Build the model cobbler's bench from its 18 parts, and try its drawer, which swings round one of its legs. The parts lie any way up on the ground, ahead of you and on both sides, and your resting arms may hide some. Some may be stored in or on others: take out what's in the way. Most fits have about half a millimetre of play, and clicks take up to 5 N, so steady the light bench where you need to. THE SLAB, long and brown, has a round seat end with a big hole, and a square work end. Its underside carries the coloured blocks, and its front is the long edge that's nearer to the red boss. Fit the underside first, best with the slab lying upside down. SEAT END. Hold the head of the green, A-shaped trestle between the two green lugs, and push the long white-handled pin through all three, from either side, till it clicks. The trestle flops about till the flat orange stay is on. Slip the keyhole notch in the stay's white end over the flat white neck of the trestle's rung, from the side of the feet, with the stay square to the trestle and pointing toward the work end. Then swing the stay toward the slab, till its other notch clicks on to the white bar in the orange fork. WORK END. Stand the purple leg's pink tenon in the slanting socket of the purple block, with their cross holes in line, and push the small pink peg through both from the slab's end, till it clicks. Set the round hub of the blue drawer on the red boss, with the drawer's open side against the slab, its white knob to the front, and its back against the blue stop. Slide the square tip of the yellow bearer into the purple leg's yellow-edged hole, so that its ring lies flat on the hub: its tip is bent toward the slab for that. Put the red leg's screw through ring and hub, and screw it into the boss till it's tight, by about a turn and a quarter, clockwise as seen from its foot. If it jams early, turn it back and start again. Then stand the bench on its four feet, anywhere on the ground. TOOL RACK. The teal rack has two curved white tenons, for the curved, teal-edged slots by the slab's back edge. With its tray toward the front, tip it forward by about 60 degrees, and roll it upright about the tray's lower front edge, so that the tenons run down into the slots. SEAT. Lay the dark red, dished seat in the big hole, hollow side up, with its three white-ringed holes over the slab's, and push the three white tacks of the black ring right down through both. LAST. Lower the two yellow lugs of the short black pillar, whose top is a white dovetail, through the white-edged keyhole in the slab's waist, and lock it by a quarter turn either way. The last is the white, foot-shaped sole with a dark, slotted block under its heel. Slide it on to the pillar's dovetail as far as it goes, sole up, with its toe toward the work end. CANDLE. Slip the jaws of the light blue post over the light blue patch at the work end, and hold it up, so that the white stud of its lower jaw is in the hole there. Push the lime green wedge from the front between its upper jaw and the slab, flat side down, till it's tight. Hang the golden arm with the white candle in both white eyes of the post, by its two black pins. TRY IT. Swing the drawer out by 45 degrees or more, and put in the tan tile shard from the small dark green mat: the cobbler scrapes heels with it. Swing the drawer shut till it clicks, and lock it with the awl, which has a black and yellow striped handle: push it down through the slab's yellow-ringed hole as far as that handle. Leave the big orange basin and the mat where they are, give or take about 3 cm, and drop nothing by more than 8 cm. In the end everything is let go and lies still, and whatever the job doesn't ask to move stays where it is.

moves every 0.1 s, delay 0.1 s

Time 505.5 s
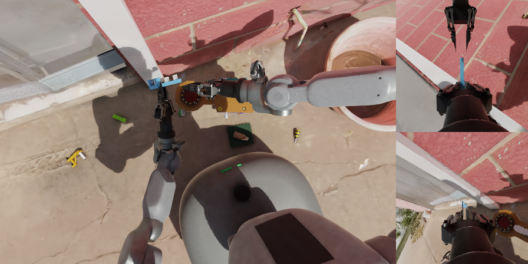C587 R492694298414547520551577539032e632609280 L471704304498457590550578539012e460682165

R476511505
R479508504
R482508505501501501500
R482507504e486514502
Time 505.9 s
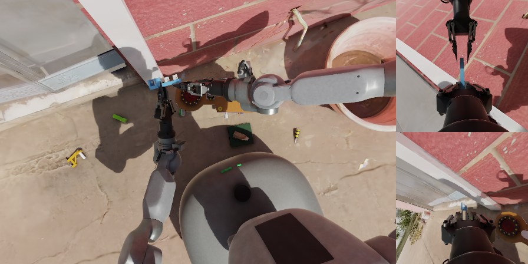C587 R484699300414547521551577538032e624613282 L471704304498457590550578539012e460682165

R487505502
R489503503
R490503503
R491504501
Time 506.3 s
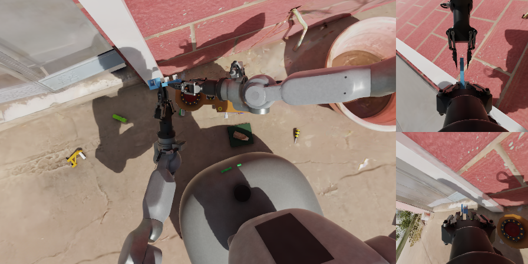C587 R479701301414546521551577538032e620616283 L471704304498457590550578539012e460682165

R492503501
R493502500
R493502500
R492502501
